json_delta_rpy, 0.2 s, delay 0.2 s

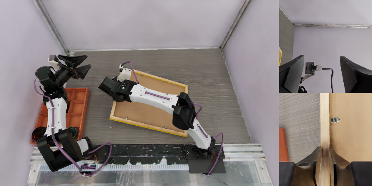R 305 148 162, 76 10 -64, -14 -94 -30, 15. L 352 279 341, 85 -53 0, 1 1 100, 63. Camera -172 15 954, 50 2 -87, -1 -100 -2

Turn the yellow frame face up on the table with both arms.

{"right": {"position": {"x": 0.1, "y": -1.4, "z": 3.9}, "rotation": {"roll": 0.6, "pitch": 0.3, "yaw": -0.1}, "grip": 0.00}, "left": {"grip": 0.71}}
